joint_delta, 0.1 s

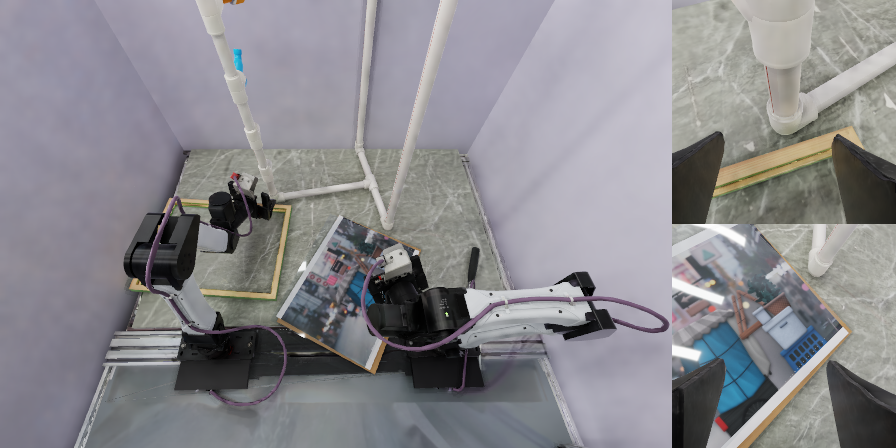R joints 91 55 46 -62 64 50, 138 -148 193, 90 16 -41, 29 -91 28, 73. L joints -3 105 36 55 21 4, 448 224 85, 89 -40 -21, -41 -91 2, 80. Camera -123 6 855, 52 -3 -86, -2 -100 2

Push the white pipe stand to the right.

R499505507488510506499 L499502501516505500499
